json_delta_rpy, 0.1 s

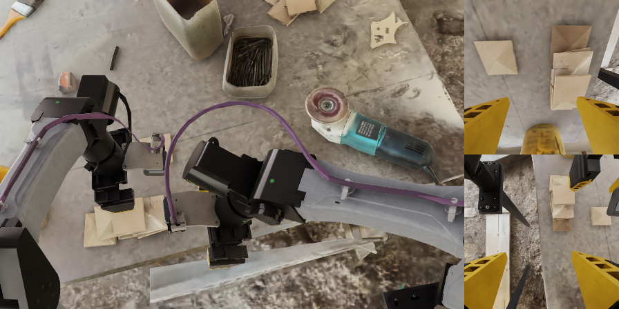R 185 76 148, 2 54 -84, 100 -1 1, 93. L 327 228 90, -3 -1 -100, -100 3 3, 92. Camera -7 -7 849, 41 3 -91, -17 -98 -11

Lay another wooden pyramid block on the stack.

{"left": {"position": {"x": 13.0, "y": -6.1, "z": -3.4}, "rotation": {"roll": 0.1, "pitch": -0.4, "yaw": 0.1}, "grip": 1.00}}
